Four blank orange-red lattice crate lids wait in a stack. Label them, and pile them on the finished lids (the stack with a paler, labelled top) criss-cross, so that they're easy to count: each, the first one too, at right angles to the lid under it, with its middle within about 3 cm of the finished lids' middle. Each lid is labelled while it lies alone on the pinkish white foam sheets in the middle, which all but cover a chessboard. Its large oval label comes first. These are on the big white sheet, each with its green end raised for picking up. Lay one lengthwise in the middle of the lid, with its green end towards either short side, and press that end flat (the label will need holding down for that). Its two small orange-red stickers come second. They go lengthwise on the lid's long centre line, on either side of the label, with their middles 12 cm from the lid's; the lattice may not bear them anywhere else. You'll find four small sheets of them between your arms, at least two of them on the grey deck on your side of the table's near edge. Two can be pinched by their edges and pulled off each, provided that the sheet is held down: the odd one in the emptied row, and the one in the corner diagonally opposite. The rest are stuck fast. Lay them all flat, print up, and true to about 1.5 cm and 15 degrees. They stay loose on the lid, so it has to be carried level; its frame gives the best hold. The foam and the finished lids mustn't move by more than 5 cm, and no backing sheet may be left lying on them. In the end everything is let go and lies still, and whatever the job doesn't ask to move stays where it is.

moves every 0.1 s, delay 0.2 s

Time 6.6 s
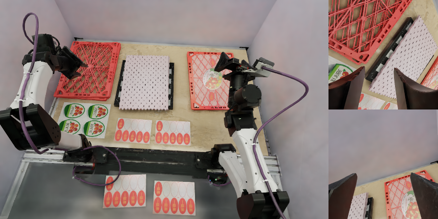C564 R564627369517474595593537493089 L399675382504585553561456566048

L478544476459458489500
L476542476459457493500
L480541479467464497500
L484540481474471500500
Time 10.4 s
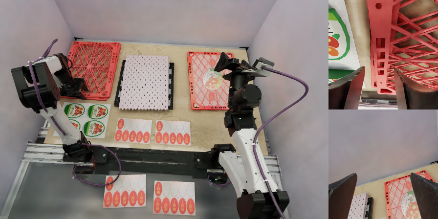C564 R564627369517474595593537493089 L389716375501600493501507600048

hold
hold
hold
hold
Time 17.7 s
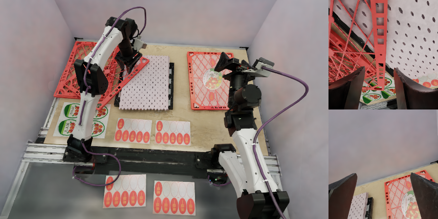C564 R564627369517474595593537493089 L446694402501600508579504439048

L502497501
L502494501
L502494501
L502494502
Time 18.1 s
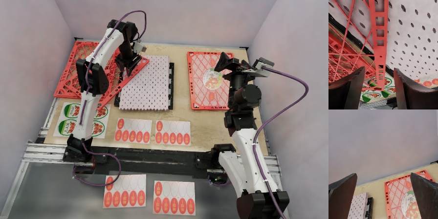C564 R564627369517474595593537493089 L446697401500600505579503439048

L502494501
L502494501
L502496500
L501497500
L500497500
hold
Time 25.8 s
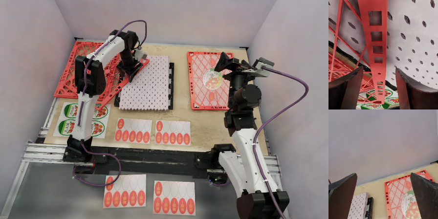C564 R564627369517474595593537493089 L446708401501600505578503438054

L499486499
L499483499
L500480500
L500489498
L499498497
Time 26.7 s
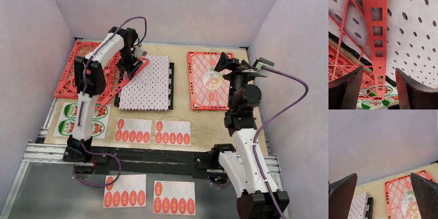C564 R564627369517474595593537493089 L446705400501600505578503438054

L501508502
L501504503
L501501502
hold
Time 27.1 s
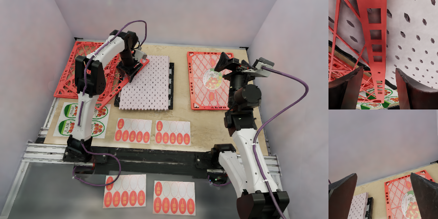C564 R564627369517474595593537493089 L446708400501600505578502438054

hold
hold
hold
L497502497498499499494
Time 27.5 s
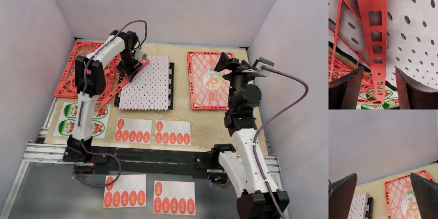C564 R564627369517474595593537493089 L446708400501600505578503438054

L495503494496498499494
L495507494496498499500
L496509496497498499500
L498508496
L500504498
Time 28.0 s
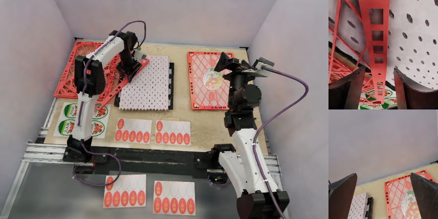C564 R564627369517474595593537493089 L445710399501600502579501439048

hold
hold
hold
hold
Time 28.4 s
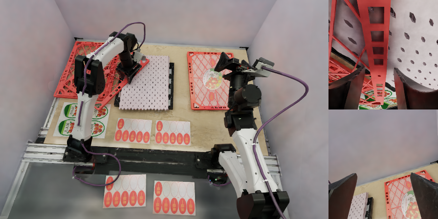C564 R564627369517474595593537493089 L445711399501600502579500439048

L500502500499500500494
L500503500500500500494
L499502500500500500463
L499502500500500500466
L500502500499500500477
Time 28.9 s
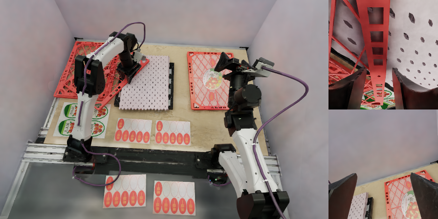C564 R564627369517474595593537493089 L445711399502600502579500439028

L500502499499500500486
L500501499499500500486
L500501500499500500486
L500498499500500503490
L500495500500500505490
L500488500500500507490
L499482501501500508490
L498482500500500508490
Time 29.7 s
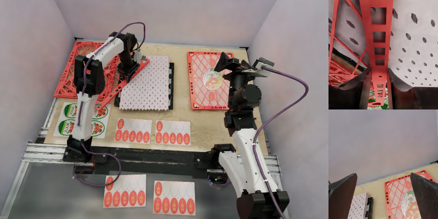C564 R564627369517474595593537493089 L445708400502600503580501440024

L497487497498501508490
L496495495497501507490
L496504495496501507490
L496510495496501507490
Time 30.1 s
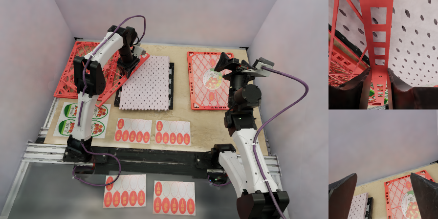C564 R564627369517474595593537493089 L446701401500600506580503440024

L497510497497501506490
L497509499498501506490
L498509500499501505490
L498508500499501505490
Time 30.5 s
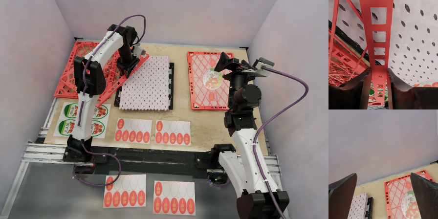C564 R564627369517474595593537493089 L445702400498600504580504440024

L499505500499500503490
L499502501
hold
L499498500
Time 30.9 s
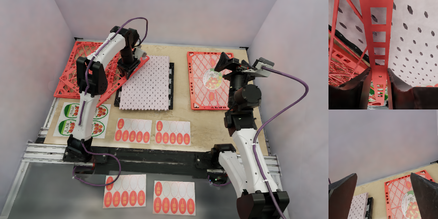C564 R564627369517474595593537493089 L445704400495600503579506439024

hold
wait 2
L501490497500502500490
L504480494500504500490
L514480477500514500490
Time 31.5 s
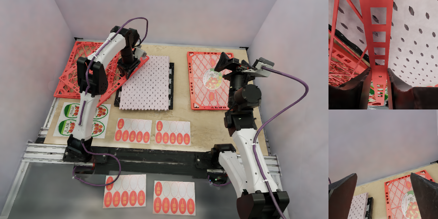C564 R564627369517474595593537493089 L445704400495600503579506440024

L526484461501525500490
L533491445500535500490
L538488446504541497490
L536488457507543494490
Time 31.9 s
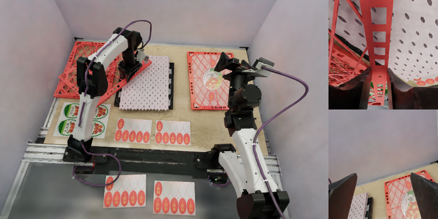C564 R564627369517474595593537493089 L451702384491599496565503424024

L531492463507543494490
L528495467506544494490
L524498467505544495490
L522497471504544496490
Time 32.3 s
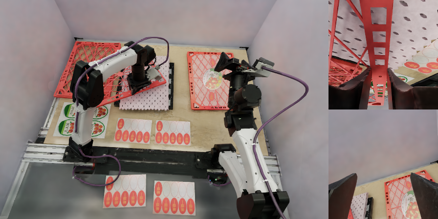C564 R564627369517474595593537493089 L460701368493600501530503405024

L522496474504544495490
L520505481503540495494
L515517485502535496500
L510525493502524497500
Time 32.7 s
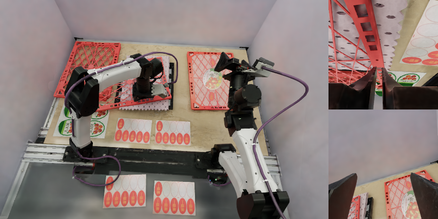C564 R564627369517474595593537493089 L465701359496600504495504400009

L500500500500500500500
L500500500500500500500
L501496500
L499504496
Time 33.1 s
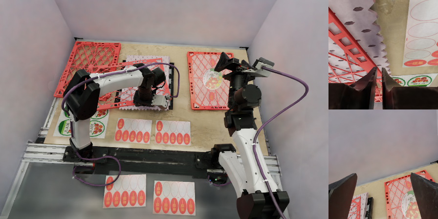C564 R564627369517474595593537493089 L467704358497600506482505402008

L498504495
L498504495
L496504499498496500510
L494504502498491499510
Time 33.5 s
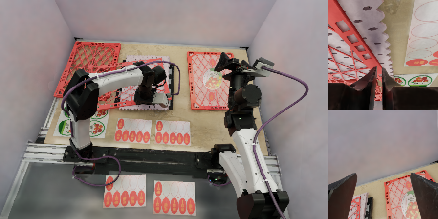C564 R564627369517474595593537493089 L467704358497600507482506402009

L491504509498480498528
L488504516498471497521
L489503517499471497524
L494503515499475497511
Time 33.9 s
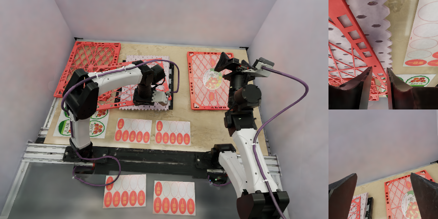C564 R564627369517474595593537493089 L464704360496600506495506400038

L500502506498484497507
L504502502498491497500
L504502500498495497500
L504502499498497497500
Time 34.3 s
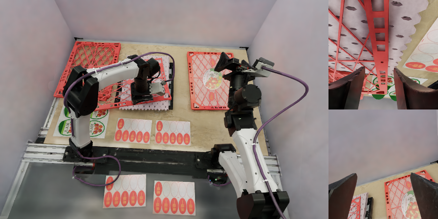C564 R564627369517474595593537493089 L461704364495600507514507401048

L504502499498498497500
L504502499498498497500
L504502500498499498500
L503502501
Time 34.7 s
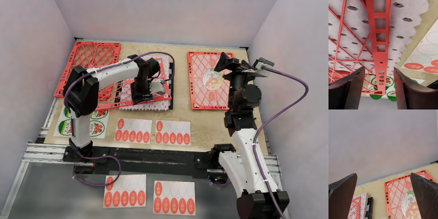C564 R564627369517474595593537493089 L462704364496600506516506402048

L502502501
hold
hold
hold
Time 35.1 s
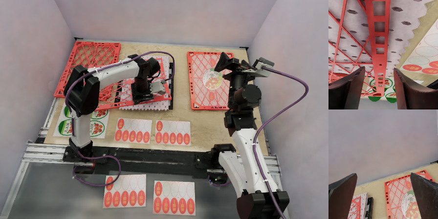C564 R564627369517474595593537493089 L462705364497600504517505402048

L500502502501499499500
L500504504502499498500
L499511504502499498500
L499518502
L497522497
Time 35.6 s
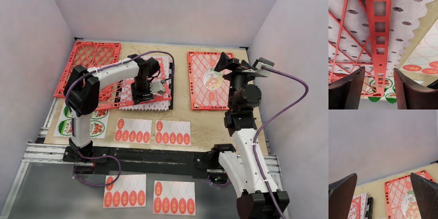C564 R564627369517474595593537493089 L462705365498600505518505402048

L496521495499500501500
L497516496
L498510498
L498508497
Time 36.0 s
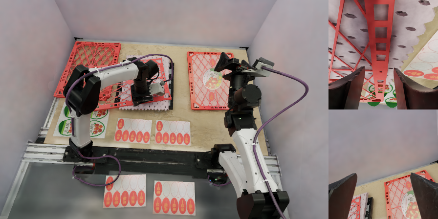C564 R564627369517474595593537493089 L462709365498600505518505402048

L497507496
L497507496
L497507496
L497505496
